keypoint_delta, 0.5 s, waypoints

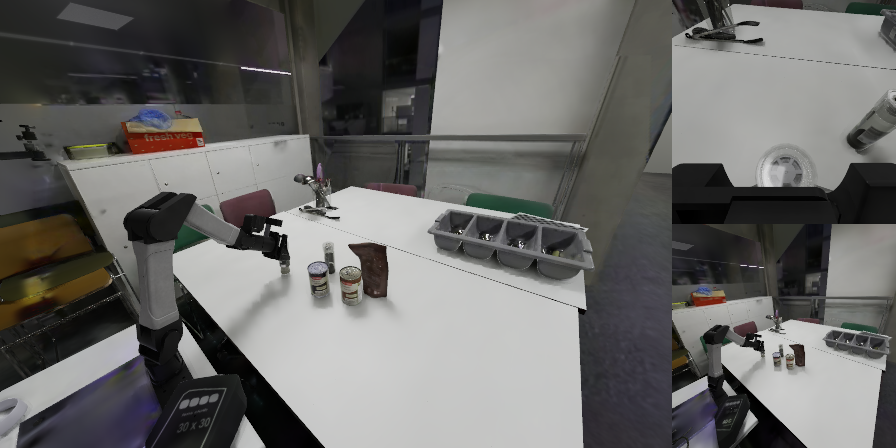R -246 505 812, 47 54 70, 84 -4 -54, 42. Camera 586, -3 41 91, 100 6 0

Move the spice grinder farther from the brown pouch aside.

R497510500547474487475478532
